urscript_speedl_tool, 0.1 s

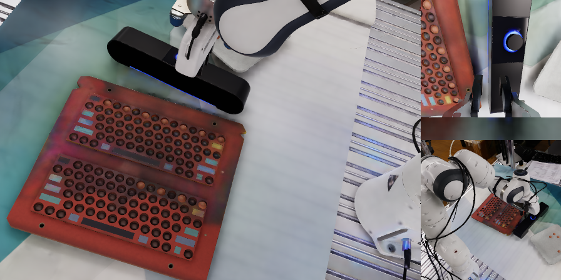R 91 622 507, 2 100 0, 38 -1 92, 24. Camera 733, 15 87 48, 98 -18 0

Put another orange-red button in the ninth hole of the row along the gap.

speedl(in_tool([-0.013, 0.148, -0.003, -0.03, 0.01, -0.59]), a=5)
rq_move(185)
